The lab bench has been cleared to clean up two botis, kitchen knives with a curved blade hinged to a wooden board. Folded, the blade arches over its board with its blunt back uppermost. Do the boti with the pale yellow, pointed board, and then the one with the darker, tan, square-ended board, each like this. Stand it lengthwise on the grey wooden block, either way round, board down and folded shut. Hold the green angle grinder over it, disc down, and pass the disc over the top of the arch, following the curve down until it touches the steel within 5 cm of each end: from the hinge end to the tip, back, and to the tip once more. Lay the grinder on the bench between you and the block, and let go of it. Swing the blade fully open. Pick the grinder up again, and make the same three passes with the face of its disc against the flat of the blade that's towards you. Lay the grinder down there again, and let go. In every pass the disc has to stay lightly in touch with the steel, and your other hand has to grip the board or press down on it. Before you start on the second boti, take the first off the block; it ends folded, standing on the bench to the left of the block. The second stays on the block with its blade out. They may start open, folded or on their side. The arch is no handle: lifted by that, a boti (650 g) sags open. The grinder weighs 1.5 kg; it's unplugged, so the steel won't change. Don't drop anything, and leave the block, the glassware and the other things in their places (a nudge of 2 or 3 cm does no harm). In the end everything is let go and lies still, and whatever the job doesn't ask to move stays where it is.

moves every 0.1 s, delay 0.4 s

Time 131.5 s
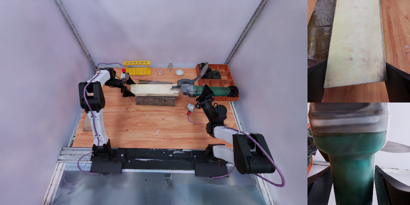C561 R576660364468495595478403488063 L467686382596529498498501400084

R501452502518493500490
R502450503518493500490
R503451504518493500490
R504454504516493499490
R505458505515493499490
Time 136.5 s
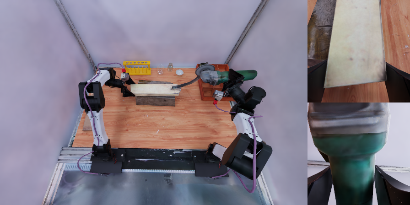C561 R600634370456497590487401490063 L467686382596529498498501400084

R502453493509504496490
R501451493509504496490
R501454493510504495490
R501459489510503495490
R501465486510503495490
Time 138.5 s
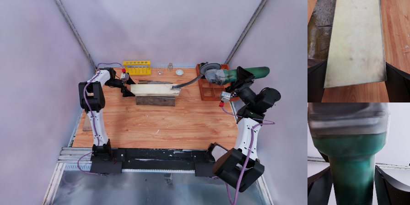C561 R600621359456495590482403485063 L467686382596529498498501400084

R503503498
R503500499
R503497499
R502495500
R501495500
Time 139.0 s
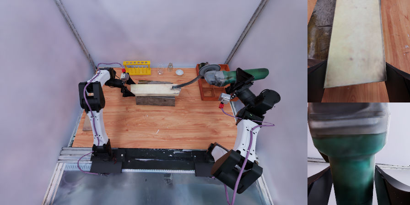C561 R599622358455495589484402487063 L467686382596529498498501400084

R501495500
R501495500
R501495500
R500495500
R499496500
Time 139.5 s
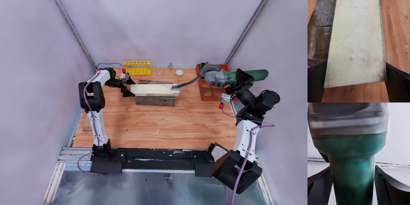C561 R600622358456495590485402487063 L467686382596529498498501400084

R499496500
R499496500
R489497492497498499490
R479499484492497500490
R468502476486497502490
R460501471483495502490
R461498476485494502490
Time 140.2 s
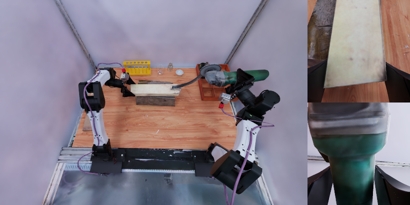C561 R600622358457495590485402488063 L467686382596529498498501400084

R460498476484493503490
R459503476483492504490
R464504479484492505490
R458503478483491506490
R454500478484490507490
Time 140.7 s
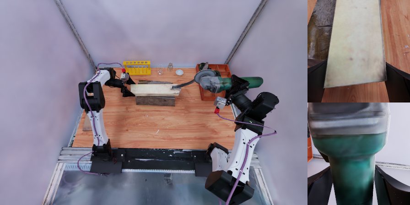C561 R592626349459509591490401505063 L467686382596529498498501400084

R459493482488490506490
R455491482489489509490
R454490484488490511490
R462486489492492511490
R456487490490491513490
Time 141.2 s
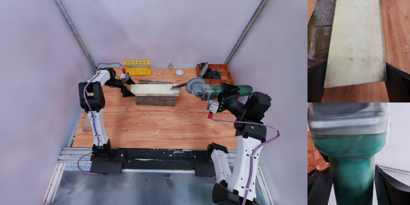C561 R579634341457532584495406533063 L467686382596529498498501400084

R456488491488492515490
R464484496491495513490
R457487496489493514490
R456490496487494515490
R463487499490495514490
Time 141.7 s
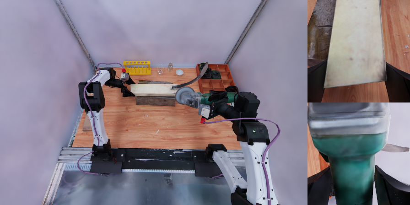C561 R568639334451545574498414551063 L467686382596529498498501400084

R457489496488494515490
R455491494485494516490
R460486496489495515490
R453490493486493516490
R452493490484493516490
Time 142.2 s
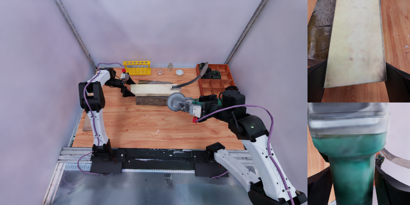C561 R557646329446558562501427569063 L467686382596529498498501400084

R458490492487494515490
R452494489483492516490
R450496486480493516490
R454493487483492516490
R449496482481491517490
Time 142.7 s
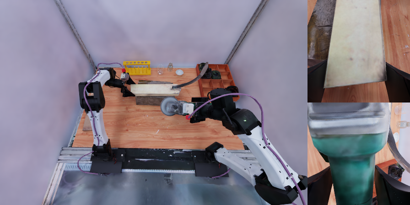C561 R548651326443566549505443582063 L467686382596529498498501400084

R447498479479491518490
R451494482482491517490
R446501480479490518490
R444505479478490518490
R446506479479490518490
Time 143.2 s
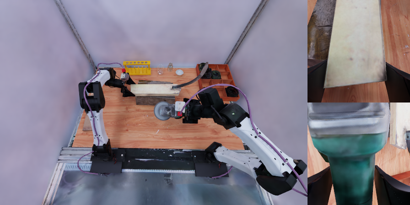C561 R540657322441572536508461592063 L467686382596529498498501400084

R446515476479489518490
R449525473478489517490
R455528472479489515490
R459533472481489513490
R462533474485489514490
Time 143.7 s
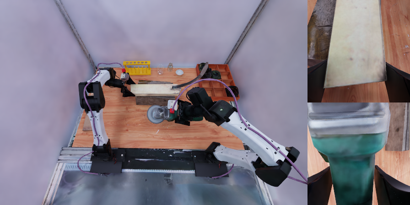C561 R530662319436573524511477597063 L467686382596529498498501400084

R464526477488490514490
R465527478490490514490
R466527479491490514490
R466527481492490514490
R471516482492490513490
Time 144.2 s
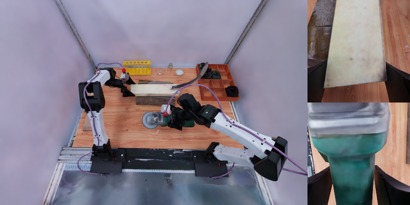C561 R523677316434573515511490599063 L467686382596529498498501400084

R473512483492490512490
R474507484494490513490
R473507483494490513490
R475509481493490512490
R477509480492490510490
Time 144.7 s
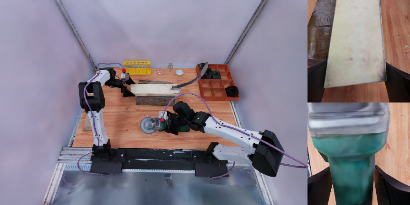C561 R519690314433573512511493599063 L467686382596529498498501400084

R480505481492491510490
R480502482493491510490
R480501482493491510490
R479502482493491510490
R480505482493491509490
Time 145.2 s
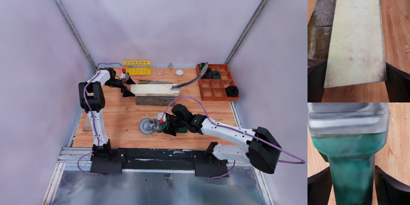C561 R517695314431571513510492599063 L467686382596529498498501400084

R482505481493491508490
R484503481493491508490
R484500482493491508490
R484497483493491509490
R484496484493491509490
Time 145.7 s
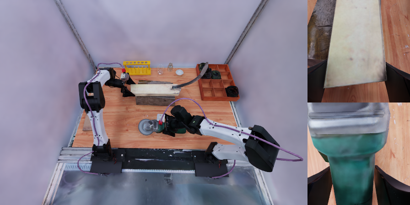C561 R516698314429570513510492599063 L467686382596529498498501400084

R484496483493491509490
R485497483493491508490
R485497483493491508490
R485495483493491508490
R485492484494491509490
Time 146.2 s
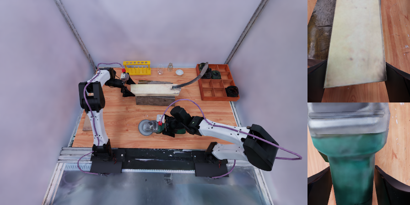C561 R515699314429570513510492599063 L467686382596529498498501400084

R485489487496492509490
R486488491497493509490
R488489494499495508490
R490490497500496507490
R491491500501497506490
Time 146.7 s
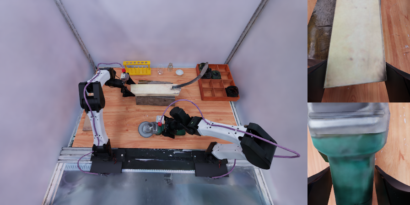C561 R515701311429570508508496600063 L467686382596529498498501400084

R493492502502498505490
R494492503502499504490
R494493505503500504490
R495493505503500504490
R495493506503500503490
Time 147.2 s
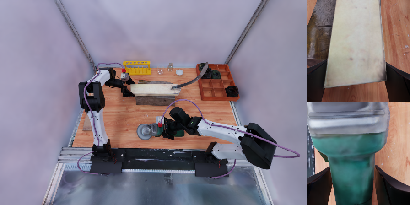C561 R513700308426568502504501600063 L467686382596529498498501400084

R495499505503500501490
R496505504502500499490
R496510504502500496490
R497515503501500494490
R497514504501501494490
R498512506502502494490
R498509508504502495490
R498509509504502494490
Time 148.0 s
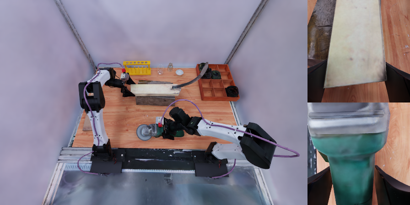C561 R513700307427568500502502600063 L467686382596529498498501400084

R498508510504503495490
R499510510504503494490
R499510511504503493490
R499511510504503493490
R499509510503503493490
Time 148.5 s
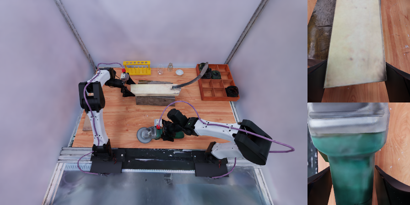C561 R513704306430571497500505600063 L467686382596529498498501400084

R499505511504503495490
R498501512504503496490
R498501512504503496490
R498501512504503496490
R498501512504503496490
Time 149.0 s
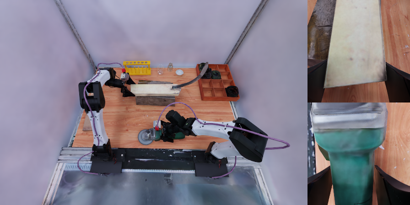C561 R513708305433574496500505600063 L467686382596529498498501400084

R499501511504503496490
R501501509503503497490
R503502505502502497490
R503502502
R503502500
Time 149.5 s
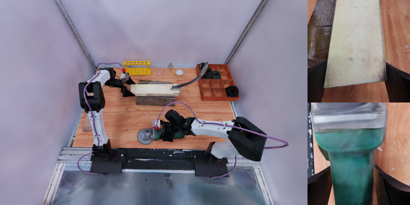C561 R512708306434575498501504600063 L467686382596529498498501400084

R503502500
R503502499
R503502499
R504503498499500499526
R504503498499500498526
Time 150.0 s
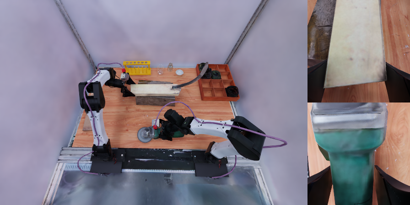C561 R512708308435576501503502600063 L467686382596529498498501400084

R505503498499500498525
R520519488495500491500
R526528485493501489500
R526529485493502488500
R526513485493502488500
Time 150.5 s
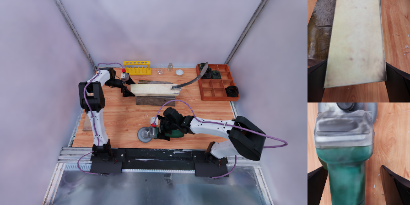C561 R507702311429571503502497600087 L467686382596529498498501400084

R526496486494502488500
R526474486494502489500
R523456488494502489500
R527456488493503488500
R535470484489504484500
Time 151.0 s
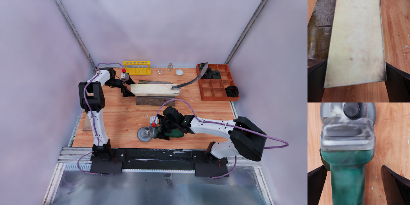C561 R507701311429570503501497600088 L467686382596529498498501400084

R544492484487507482500
R548504487485510484500
R551512494486515488477
R550513499487518492477
R546515502487520496482
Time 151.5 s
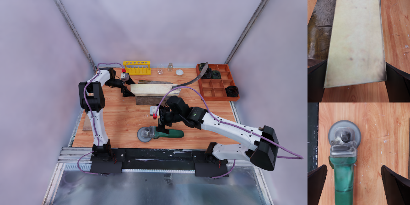C561 R503671313421561508502489599088 L467686382596529498498501400084

R544522504487520498500
R544532506486522499500
R542537508485522501500
R539536509486522504500
R536533511487522506500
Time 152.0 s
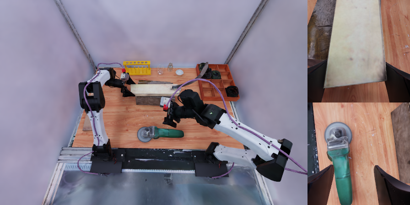C561 R514658318419554522519490598065 L467686382596529498498501400084

R533532512487522508500
R531532512487521509500
R530532514487521509500
R530533515487522510500
R529532516487522511500
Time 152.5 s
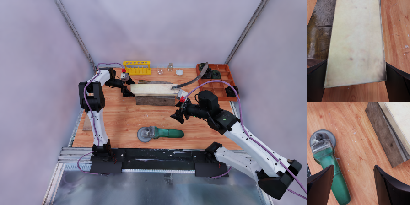C561 R526655325420541544546495589065 L467686382596529498498501400084

R529533517487522512500
R530533518486523513500
R530534520486523513500
R530534521486524514500
R531535523487524514500
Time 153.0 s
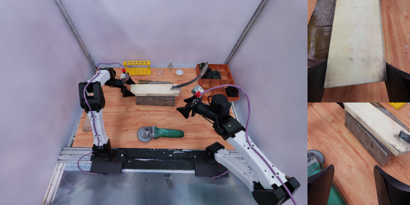C561 R536651333427524564567504574065 L467686382596529498498501400084

R532535524487525515500
R534535526487526515500
R535534526487527516500
R535534527487527516500
R537535527487527517500
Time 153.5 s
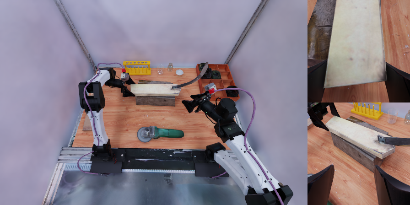C561 R545648341440508580580518558065 L467686382596529498498501400084

R537538528487527517500
R539541529486528518500
R538542528487528518500
R538542529487527517500
R537543528487526515500
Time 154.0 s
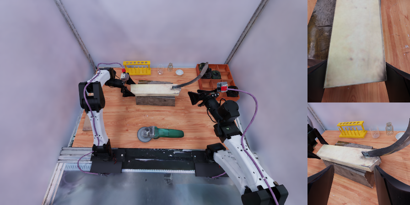C561 R555642349461493592586534539065 L467686382596529498498501400084

R532545522487521512500
R526546519487517508500
R521545516488513506500
R518546516488511504500
R516548515486509503500
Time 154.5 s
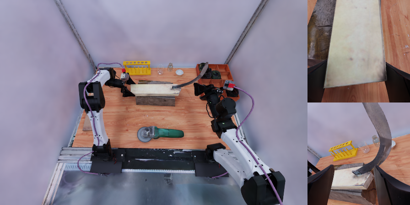C561 R564641359486488598583553518065 L467686382596529498498501400084

R514546510486508501500
R513544508487507501500
R511543508487506500500
R511546510486506500500
R511547510486505499500
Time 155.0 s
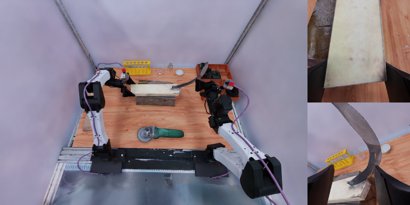C561 R568643366497487599580559510065 L467686382596529498498501400084

R511544508486505499500
R510540505487505499500
R508539502487504499500
R508538502487504499500
R508539502487504499500
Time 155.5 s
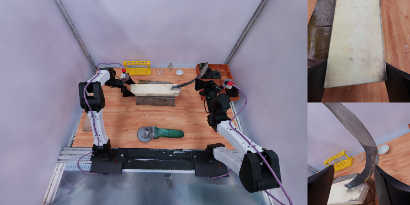C561 R568645368498488599580560509065 L467686382596529498498501400084

R508540502486504499500
R507538501487504499500
R507534499488503499500
R504528498490502500500
R503523497492501500500
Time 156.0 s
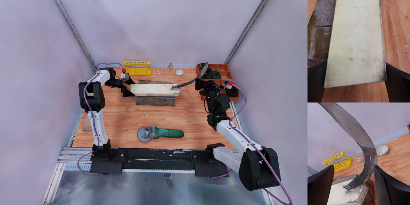C561 R569646369499488599580560508065 L467686382596529498498501400084

R501517498495501500500
R500509499
hold
R498497500
R498496500
